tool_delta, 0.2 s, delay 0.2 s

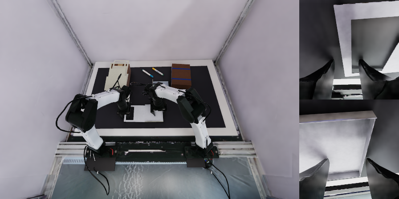R 45 835 360, 12 99 -3, 99 -12 2, 58. L -200 840 341, -1 100 -2, 100 1 -3, 36. Camera 855, -2 87 49, 100 3 0

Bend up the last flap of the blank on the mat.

R499513528506502499518 L496502503500500495488
